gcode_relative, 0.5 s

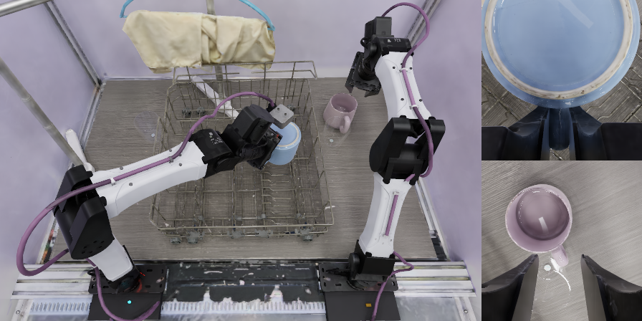R 523 -371 179, 49 -24 -84, -39 -92 3, 43. L 288 -68 195, 53 -54 -65, -72 -70 -1, 15. Camera -111 -6 856, 50 1 -87, -1 -100 -1

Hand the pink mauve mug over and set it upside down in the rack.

T1 G91 G1 X-0.1 Y-0.2 Z-0.4 A-0.4 B0.1 C0.0 S43.8
T2 G91 G1 X-1.2 Y-0.9 Z0.1 A-0.1 B0.1 C0.1 S0.0
